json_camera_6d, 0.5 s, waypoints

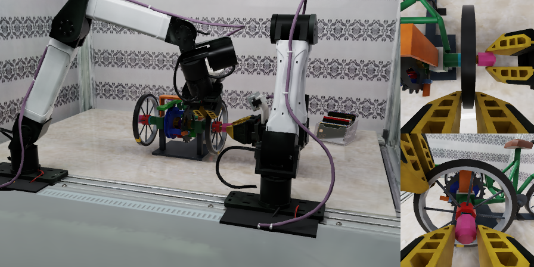R 84 -14 1205, -92 -8 38, 39 -30 87, 23. L 23 -49 1157, 23 65 72, 92 8 -37, 12. Camera 398, 1 -96 -27
{"right": {"position": [0.084, -0.014, 1.205], "rotation": [-0.044, -0.949, -0.312, 0.388, -0.304, 0.870], "gripper": 0.023}, "left": {"position": [0.023, -0.049, 1.157], "rotation": [0.301, -0.755, 0.582, 0.925, 0.081, -0.372], "gripper": 0.012}}

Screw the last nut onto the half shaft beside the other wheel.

{"right": {"position": [0.083, -0.016, 1.208], "rotation": [0.257, -0.858, 0.444, 0.292, 0.507, 0.811], "gripper": 0.019}, "left": {"position": [0.023, -0.049, 1.157], "rotation": [0.301, -0.755, 0.583, 0.925, 0.081, -0.372], "gripper": 0.000}}
